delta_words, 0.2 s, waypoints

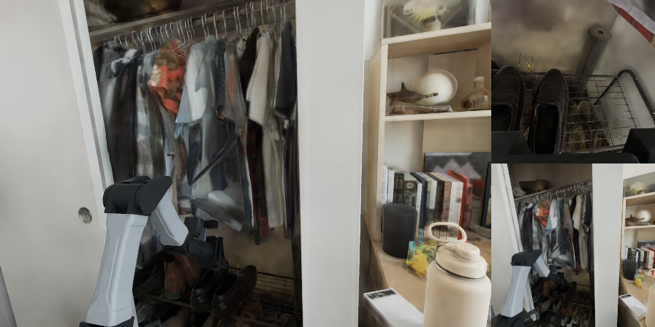R -123 519 786, 49 56 67, 87 -23 -44, 34. Camera 492, -1 18 98, 100 6 0

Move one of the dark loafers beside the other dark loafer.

R left 3 down 35 away 25 tipnear 3 ccw 1 tipright 3 open 1
